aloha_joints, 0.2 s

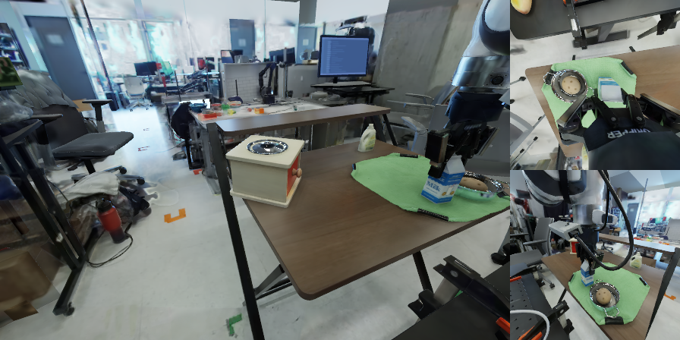R joints 1 22 -8 -138 7 160 -6, 490 -63 72, 0 0 -100, 10 99 0, 53. Camera 260 448 288, 84 -29 -46, -34 -94 -3
[0.025, 0.379, -0.139, -2.402, 0.118, 2.789, -0.110, 0.59]

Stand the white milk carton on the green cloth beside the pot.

[0.032, 0.346, -0.147, -2.410, 0.107, 2.764, -0.100, 0.81]
